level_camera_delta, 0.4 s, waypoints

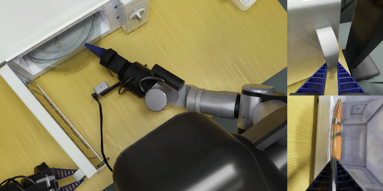R -170 1047 328, -84 19 51, -16 -98 10, 8. L -172 979 -54, 80 52 30, 34 1 -94, 23. Camera 1116, 0 99 17, 100 0 0

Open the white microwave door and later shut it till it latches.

R498506501500499500492 L500500500500500500477
